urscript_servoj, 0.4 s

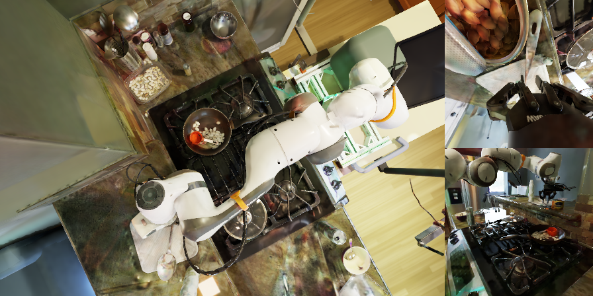R joints 0 54 0 -40 21 107 -61, 840 81 203, 21 34 -92, -84 55 2, 35. Camera 585 -29 1058, -3 -6 -100, -89 45 0
servoj([-0.0014, 0.9426, 0.0021, -0.6987, 0.3642, 1.8748, -1.0628])
rq_move(152)

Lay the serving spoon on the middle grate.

servoj([0.0126, 0.9403, -0.0075, -0.7471, 0.3613, 1.9559, -1.0527])
rq_move(151)
